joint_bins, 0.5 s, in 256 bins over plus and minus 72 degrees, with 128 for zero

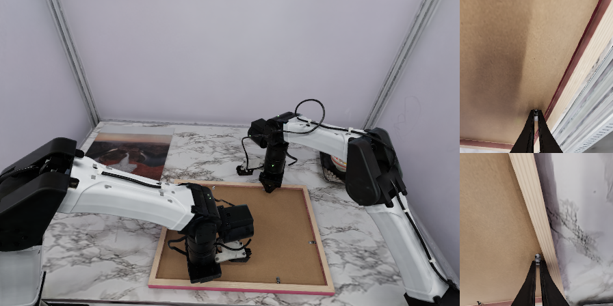R joints 36 142 123 -73 0 -37, 382 -121 26, -1 -1 -100, 96 -29 -1, 7. L joints -71 113 76 -54 1 3, 107 65 25, 0 1 -100, -97 -25 0, 7. Camera -167 24 640, 76 -2 -65, 1 -100 4

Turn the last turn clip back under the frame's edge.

128 128 127 128 127 227 0 128 128 128 128 128 28 0
